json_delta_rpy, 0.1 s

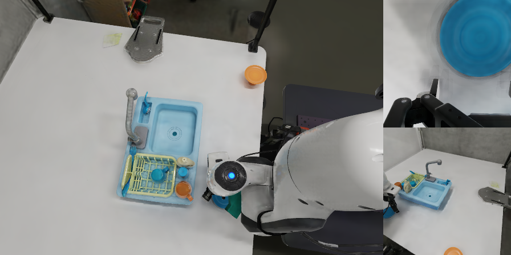R 429 123 23, -1 0 -100, 51 86 0, 88. Camera 513 174 829, 5 -31 -95, -99 -15 0

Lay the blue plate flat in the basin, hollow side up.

{"arm": {"position": {"x": 0.2, "y": 1.7, "z": -2.2}, "rotation": {"roll": 0.1, "pitch": -0.1, "yaw": 1.3}}}
